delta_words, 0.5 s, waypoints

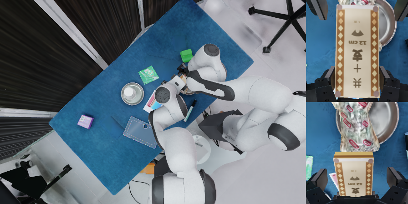R 169 1339 254, -22 95 -21, 69 0 -72, 80. L 110 1359 202, 23 95 21, 70 -1 -72, 53. Camera 1496, 0 99 10, 100 0 0

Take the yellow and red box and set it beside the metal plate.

R left 10 down 21 near 3 tipaway 0 open 1 L up 2 near 2 tipaway 0 close 40
